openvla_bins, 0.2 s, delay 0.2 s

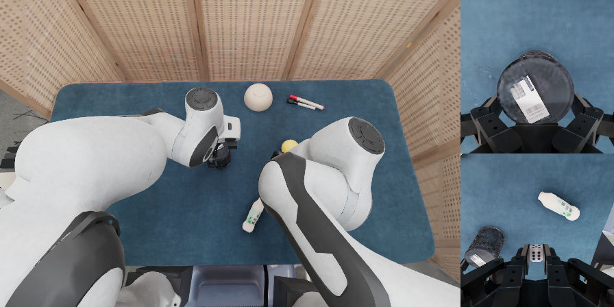R 100 80 670, -34 33 88, 2 94 -35, 17. L -56 -10 849, 2 34 94, 1 94 -34, 85. Camera 880, -1 -34 -94

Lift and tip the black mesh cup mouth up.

128 128 128 128 128 128 0 128 129 128 128 128 128 255
